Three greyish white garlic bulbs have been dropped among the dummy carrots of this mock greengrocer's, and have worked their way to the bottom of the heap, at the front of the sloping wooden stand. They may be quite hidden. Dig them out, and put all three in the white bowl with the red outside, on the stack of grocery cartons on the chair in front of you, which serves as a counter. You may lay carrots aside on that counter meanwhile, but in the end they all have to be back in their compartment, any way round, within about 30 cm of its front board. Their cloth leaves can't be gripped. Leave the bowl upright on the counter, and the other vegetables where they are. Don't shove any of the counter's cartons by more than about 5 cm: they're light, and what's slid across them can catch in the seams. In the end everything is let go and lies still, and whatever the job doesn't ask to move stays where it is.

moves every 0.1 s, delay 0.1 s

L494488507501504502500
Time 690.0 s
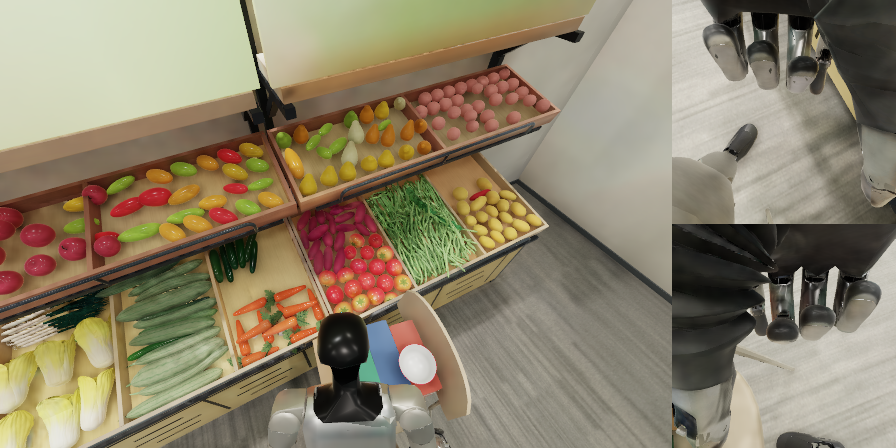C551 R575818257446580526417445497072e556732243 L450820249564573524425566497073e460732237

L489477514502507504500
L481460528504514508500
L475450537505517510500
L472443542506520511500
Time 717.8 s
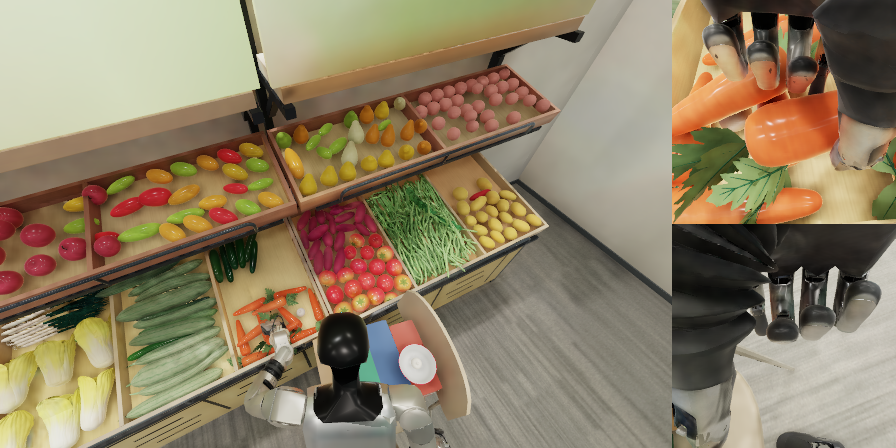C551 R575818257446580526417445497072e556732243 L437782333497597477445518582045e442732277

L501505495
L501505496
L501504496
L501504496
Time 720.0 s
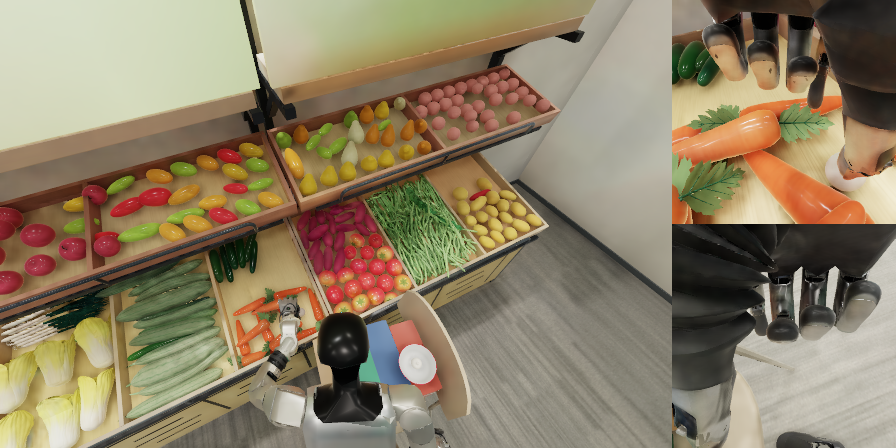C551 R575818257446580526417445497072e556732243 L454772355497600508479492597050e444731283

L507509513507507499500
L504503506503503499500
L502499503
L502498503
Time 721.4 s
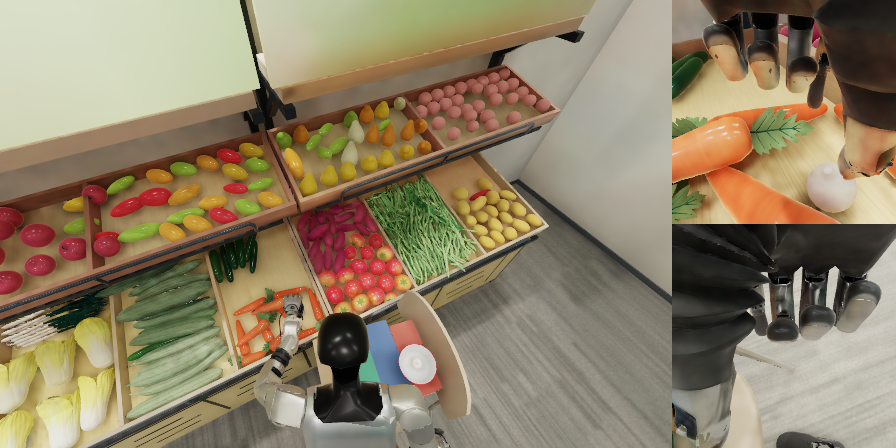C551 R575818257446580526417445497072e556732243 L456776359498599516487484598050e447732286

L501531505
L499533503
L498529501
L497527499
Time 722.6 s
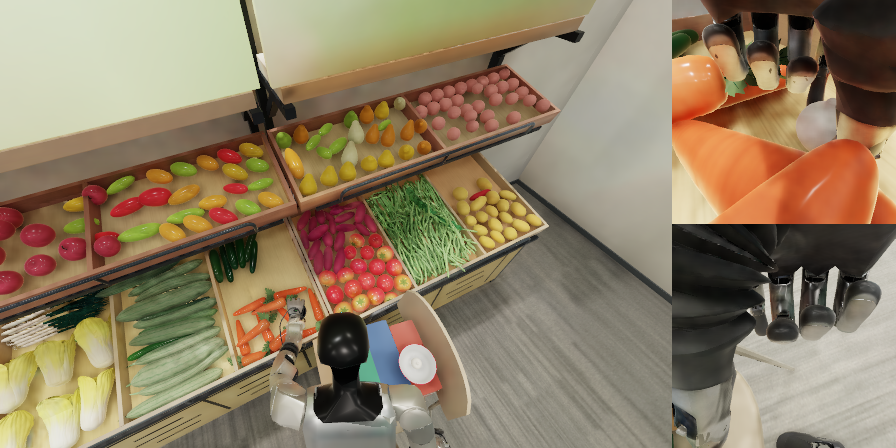C551 R575818257446580526417445497072e556732243 L457790362498599517487483598036e457733293

L499501499
L500501498
hold
hold
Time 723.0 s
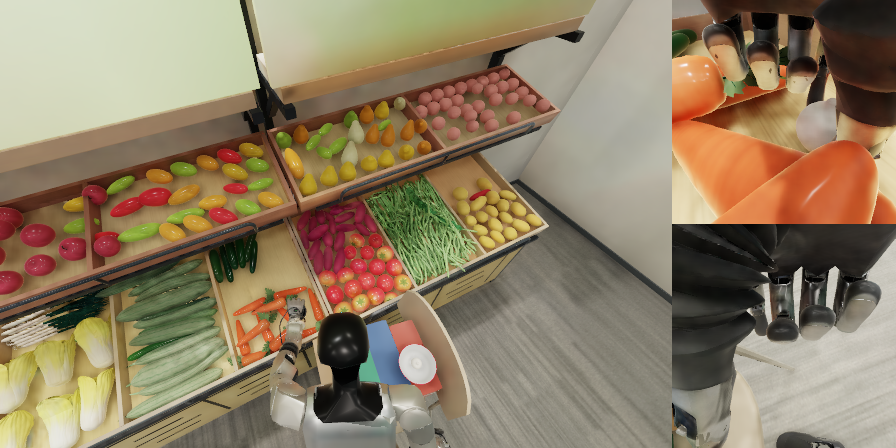C551 R575818257446580526417445497072e556732243 L457790362498599516488484598036e457733293

hold
hold
L499487498
L499474496
L499450497500505501490
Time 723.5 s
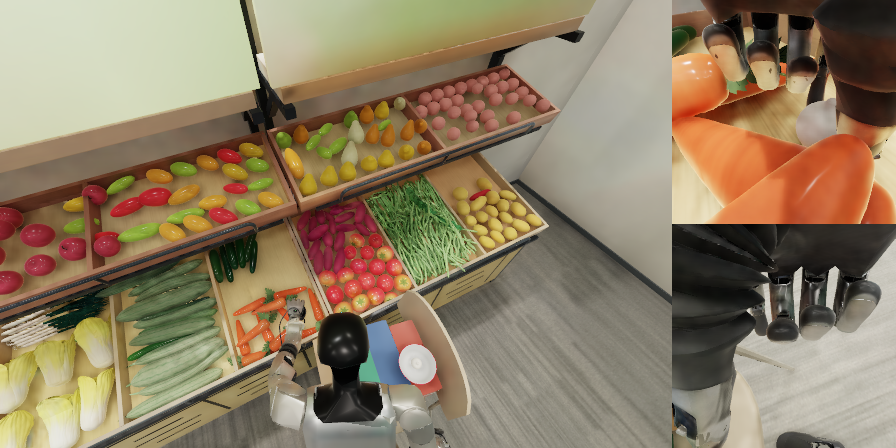C551 R575818257446580526417445497072e556732243 L456789360498599513488487598036e454733291

L505428505502511500490
L523426499502518499490
L541433491501521498490
L554453481500520499490
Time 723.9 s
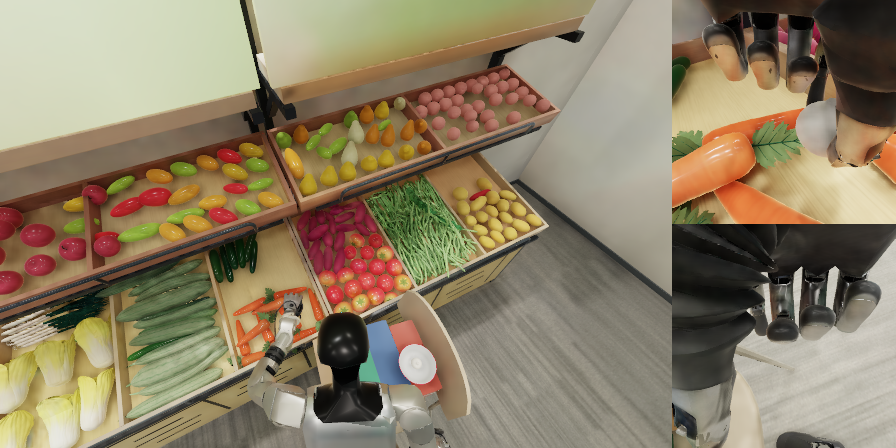C551 R575818257446580526417445497072e556732243 L458770358497599511502490599036e443729285

L564466477501519499490
L566477473501517500490
L565479473502517501490
L565479474502517501490
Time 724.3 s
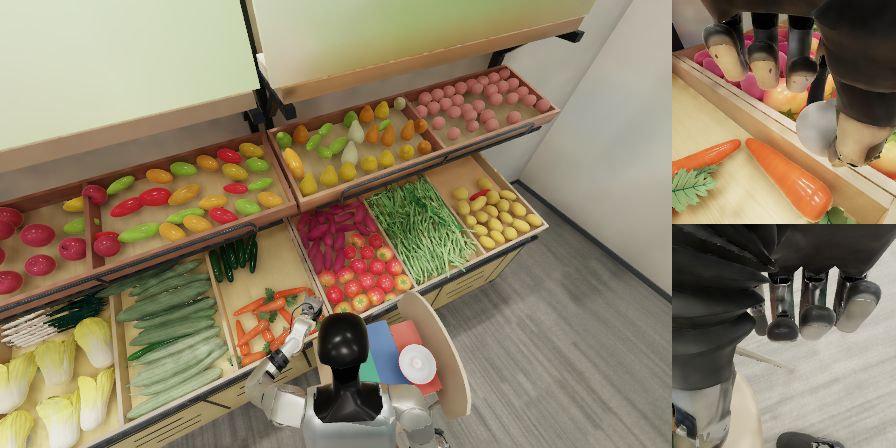C551 R575818257446580526417445497072e556732243 L481761348501600506525494597036e443729285

L565480474502517501490
L565484472501517501490
L564486471501516501490
L563489472501516501490
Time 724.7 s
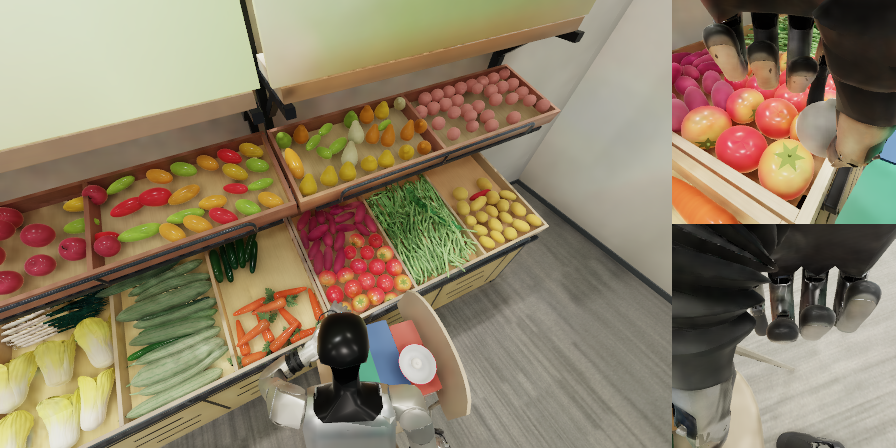C551 R575818257446580526417445497072e556732243 L505756338501600503546496589036e452733289

L563490472502516501490
L563494471501516501490
L563495471501516501490
L564497470501517501490
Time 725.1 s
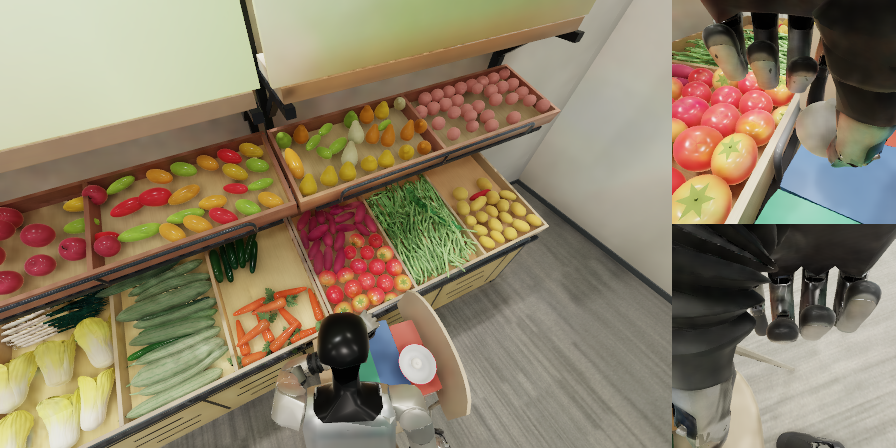C551 R575818257446580526417445497072e556732243 L528754326501600501563499577036e467735293

L562500471500516502490
L562499471500516501490
L560498473500515500490
L548500478500512500490
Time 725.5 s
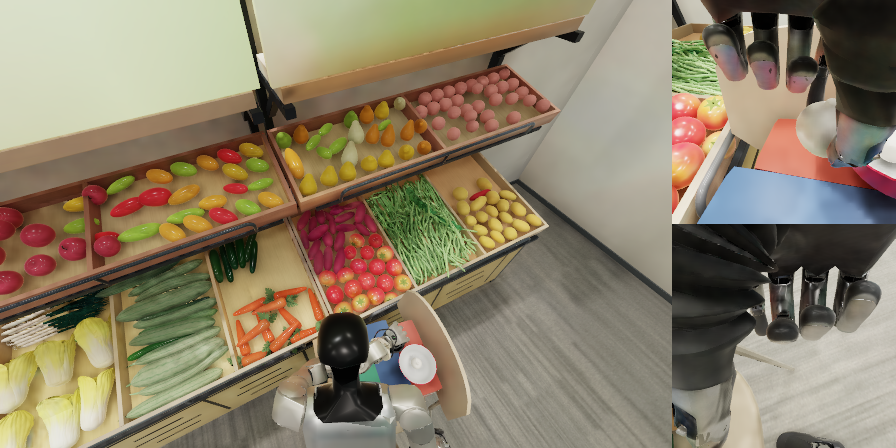C551 R575818257446580526417445497072e556732243 L550754316499600500578501563036e483733293

L536502484500509500490
L520500492500505499490
L512496496500503498490
L506494499
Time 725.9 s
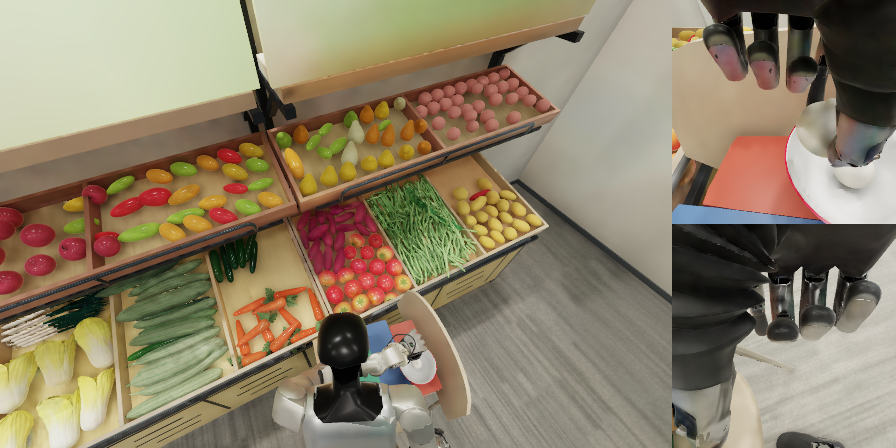C551 R575818257446580526417445497072e556732243 L560756311496600499583504555036e493729292

L506492499501501497490
L507491499501501497490
L507491499501501496490
L505493499501500497490
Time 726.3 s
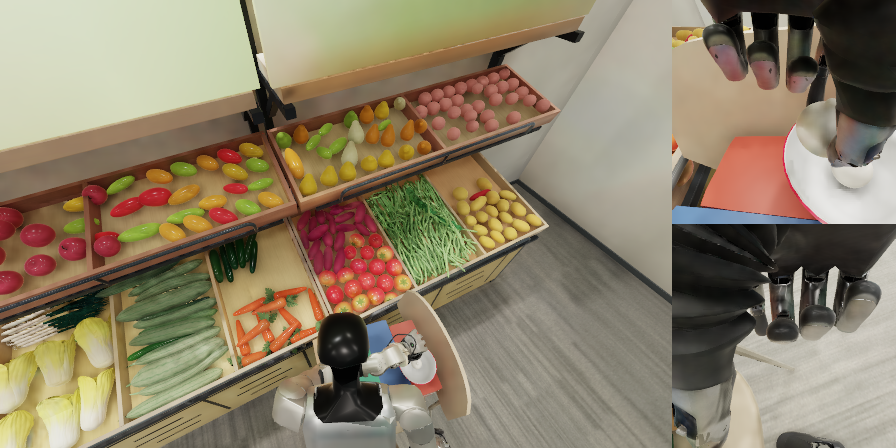C551 R575818257446580526417445497072e556732243 L561755311497600499584503554036e493729292

L502496500
L501498500
hold
hold
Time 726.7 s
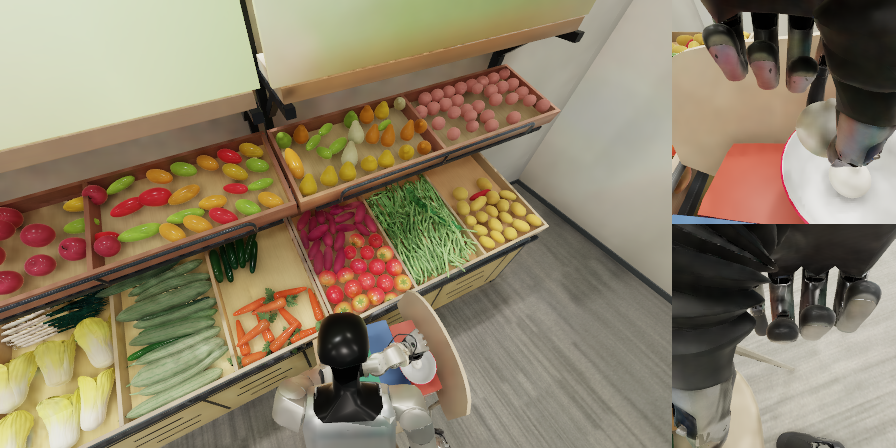C551 R575818257446580526417445497072e556732243 L562754311499600499584502554036e493729292

hold
L500512500
L500524499
L500531500
L500531500
L500525499
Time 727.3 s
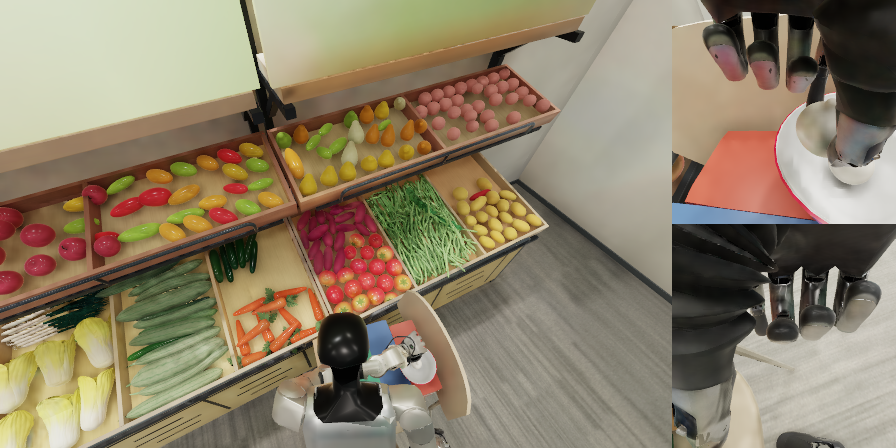C551 R575818257446580526417445497072e556732243 L562761311500600499583501555036e493730290

L500522498
L500514498500501501515
L500508498500501501515
L500503498500502500511
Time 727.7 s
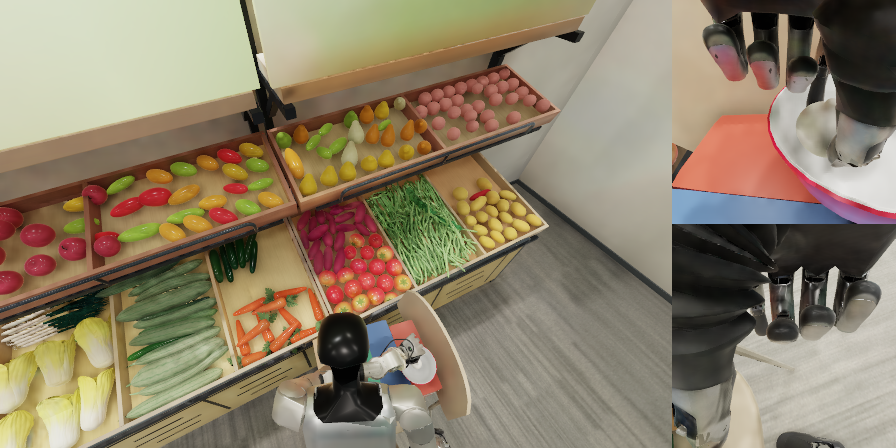C551 R575818257446580526417445497072e556732243 L562767311499600499583501556038e493731289

L500502498
L500502497
L499502499
L499502499
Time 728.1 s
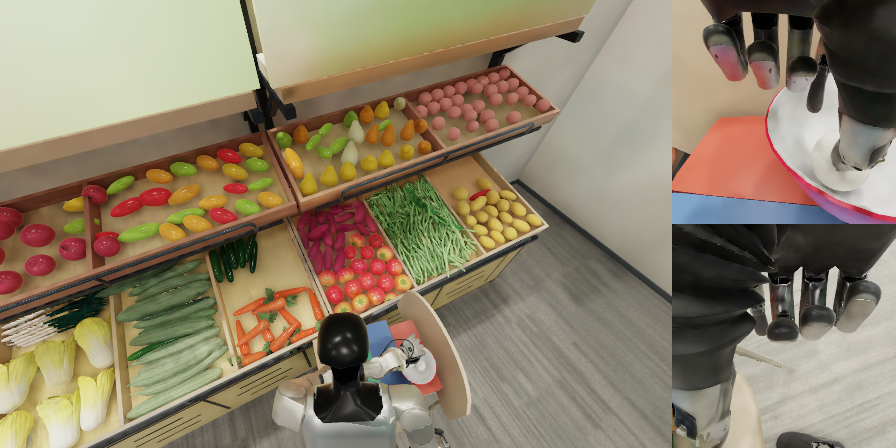C551 R575818257446580526417445497072e556732243 L562767311500600500584500555042e493731289

L499502500
hold
hold
hold
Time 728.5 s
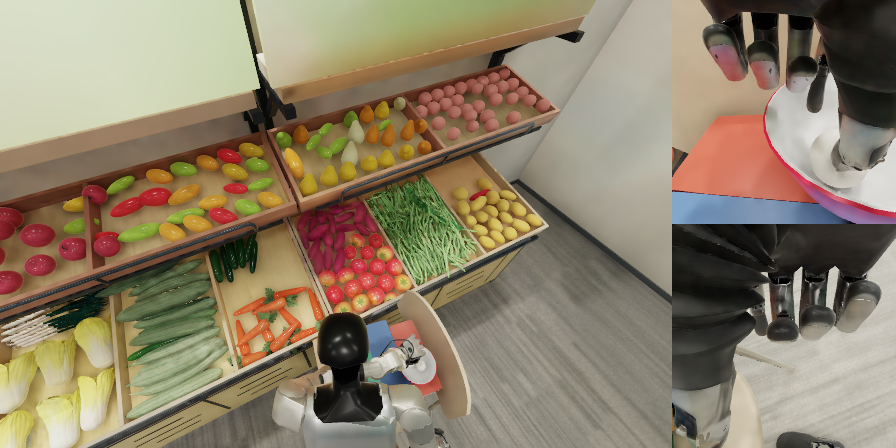C551 R575818257446580526417445497072e556732243 L562768311499600500584501554042e493731289

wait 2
L499486500
L500472500
L487460507500495499500
L472457515500489499500
L453471525500482498500
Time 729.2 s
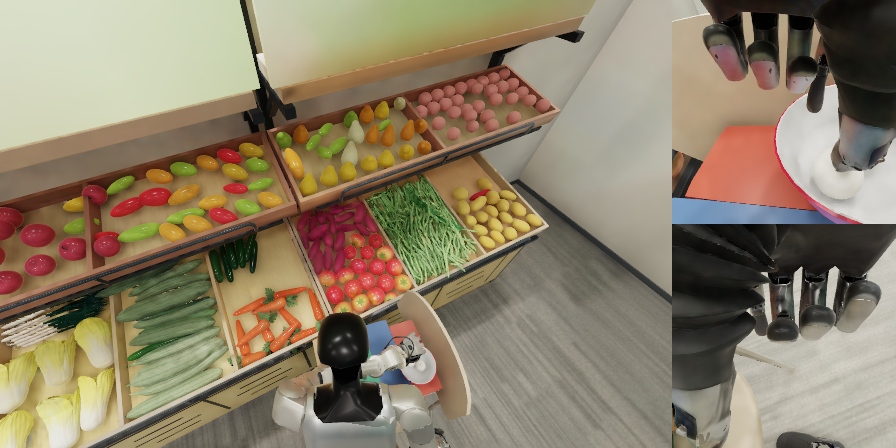C551 R575818257446580526417445497072e556732243 L559760312498600499583503556042e490731291

L444486529500479497500
L437496534500476496500
L438496535502477496500
L439495534502477495500
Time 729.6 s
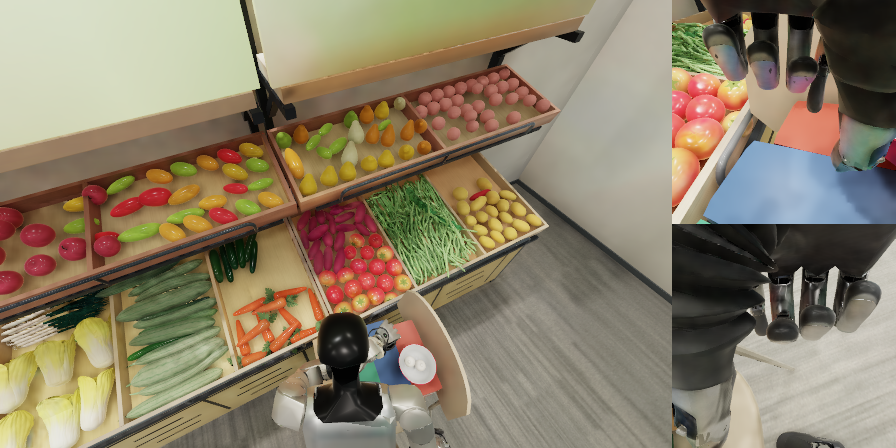C551 R575818257446580526417445497072e556732243 L538757321499600497567503574042e476736291

L436498535502477496500
L435498533501476496500
L435497532502476496500
L434498527501476496500
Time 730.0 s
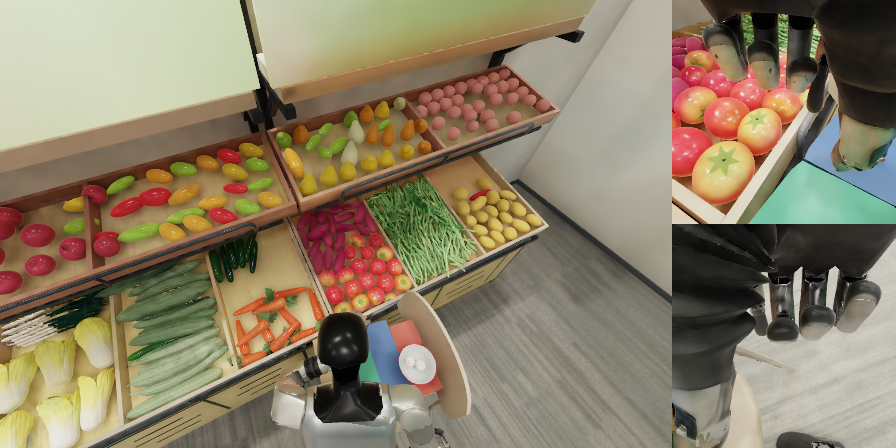C551 R575818257446580526417445497072e556732243 L515759331502600498545501589042e462737288

L431500525501476497500
L429500522502476497500
L428500520502476497500
L426500517502475497505
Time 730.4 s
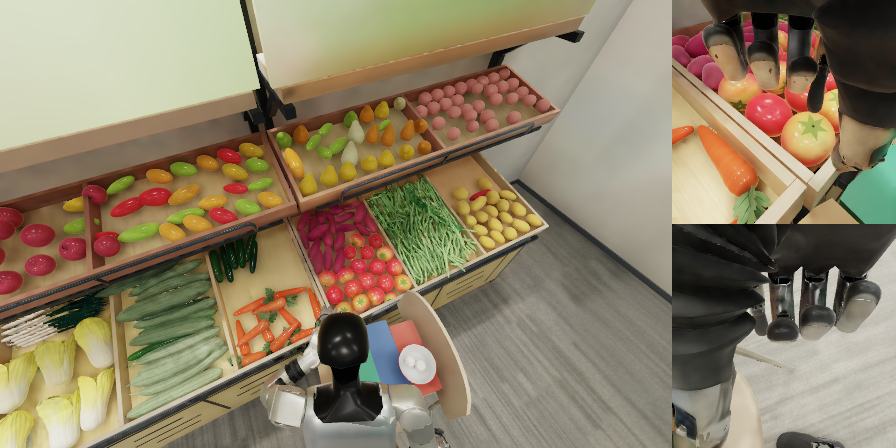C551 R575818257446580526417445497072e556732243 L491761337505600498519501598042e450736281

L425500514502475497505
L424500510502475497505
L422500508502475498500
L421502505502475498505
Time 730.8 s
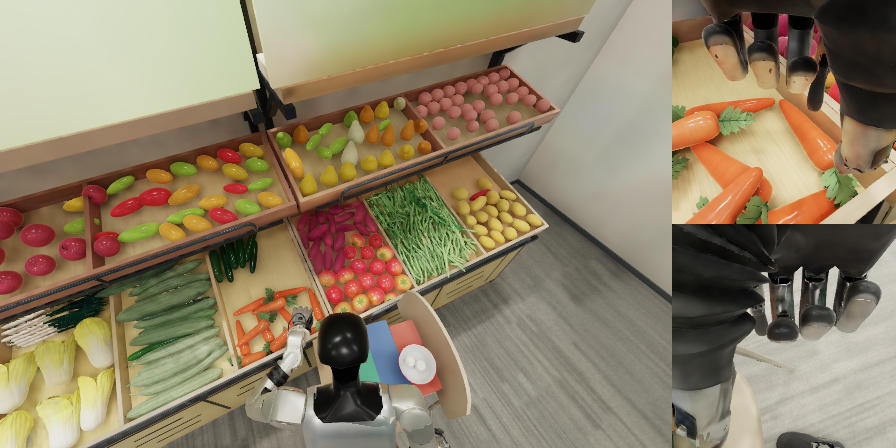C551 R575818257446580526417445497072e556732243 L467763339508600499491502600045e442732273

L420501503502475499500
L420501502502475499505
L419501501502476499500
L422501500502477500500
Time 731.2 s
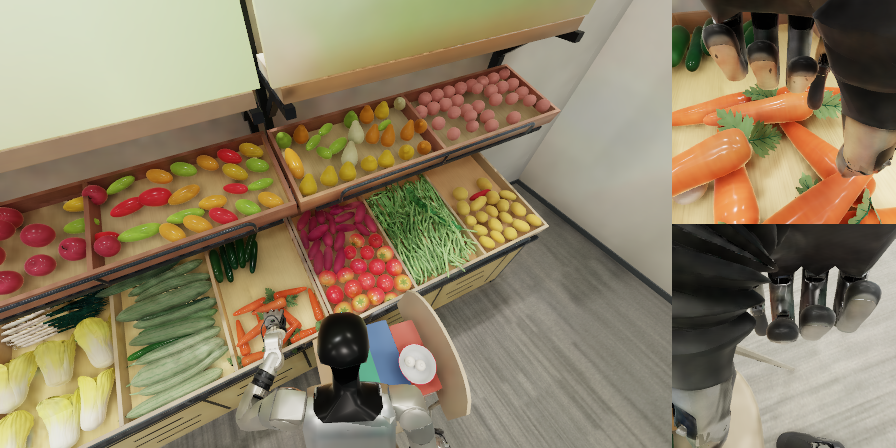C551 R575818257446580526417445497072e556732243 L442766339511599502464502593049e437729268

L424501499501478500500
L437500499501481500500
L447499498501485500500
L467497499501491501500
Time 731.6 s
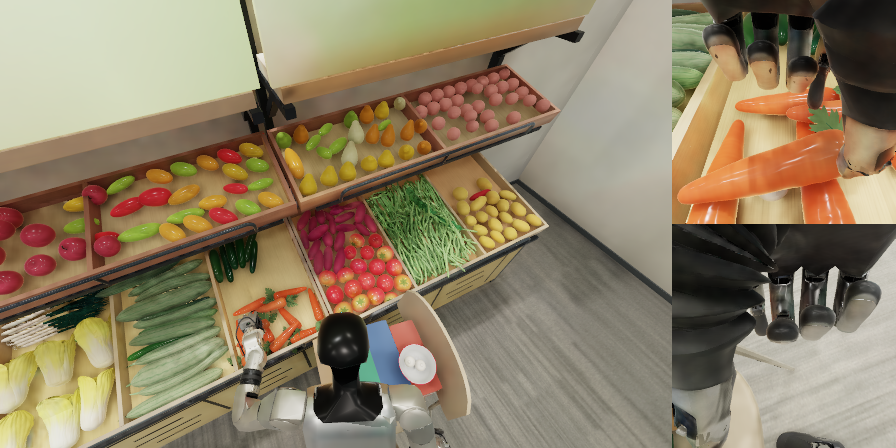C551 R575818257446580526417445497072e556732243 L420768338512599504444503582049e435727268

L480495499501495502500
L490494500501498502500
L491493501
L491494500
